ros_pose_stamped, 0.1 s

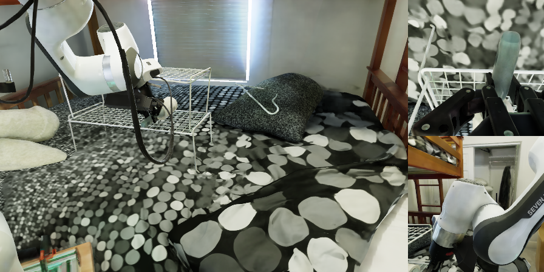R 375 519 253, 25 31 -92, -76 64 1, 22. Camera 213 -356 628, 33 82 -46, 91 -40 -5
pose: {position: {x: 0.3750, y: 0.5185, z: 0.2527}, orientation: {x: -0.411, y: 0.888, z: 0.092, w: 0.184}}
gripper: {position: 0.0219}

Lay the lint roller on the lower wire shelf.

pose: {position: {x: 0.4033, y: 0.5432, z: 0.2371}, orientation: {x: -0.405, y: 0.894, z: 0.080, w: 0.172}}
gripper: {position: 0.0000}
